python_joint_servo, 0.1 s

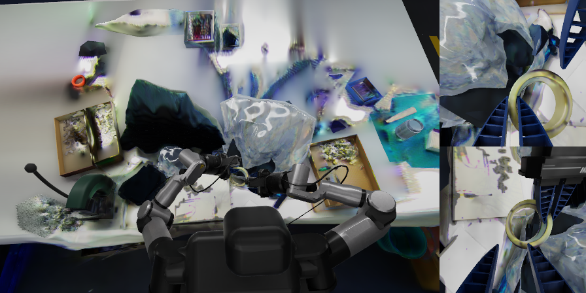R joints -49 -78 57 -133 109 -46 70, 310 -92 173, 20 54 -82, 98 -8 19, 42. L joints -40 30 -29 -94 -109 -72 -45, 395 -31 141, 7 -70 -71, -100 -10 0, 12. Camera 57 50 1328, 36 -1 -93, -5 -100 -1
right.servo_j([-0.860, -1.359, 0.993, -2.321, 1.898, -0.804, 1.214])
right.gripper.move(0.042)
left.servo_j([-0.704, 0.523, -0.502, -1.632, -1.909, -1.248, -0.782])
left.gripper.move(0.012)

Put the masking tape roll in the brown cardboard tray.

right.servo_j([-0.840, -1.200, 1.047, -2.274, 2.060, -0.827, 1.305])
left.gripper.move(0.000)
